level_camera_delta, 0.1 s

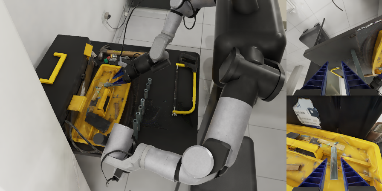R -149 1020 921, -86 50 -11, -13 0 99, 37. L -4 960 471, 23 92 32, -81 -1 59, 37. Camera 1080, 1 78 63, 100 -1 0

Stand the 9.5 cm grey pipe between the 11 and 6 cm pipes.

R499501499500500500501 L500500500500500500501
